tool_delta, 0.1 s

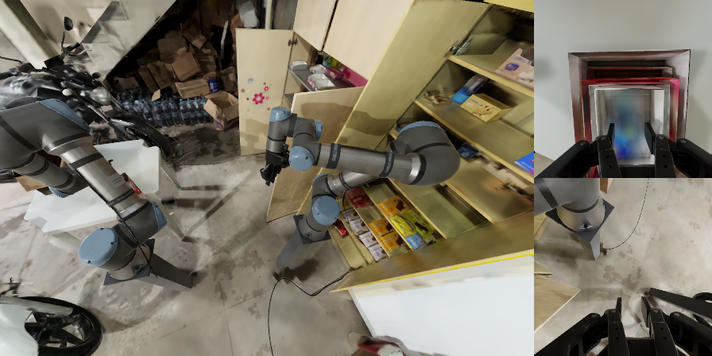R 84 642 471, -1 95 -30, -70 -22 -68, 30. L -826 1014 619, -1 100 1, 66 0 75, 45. Camera 1078, 8 79 61, 99 -11 0

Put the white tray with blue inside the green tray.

R500500500500500500499 L499500511500500500534
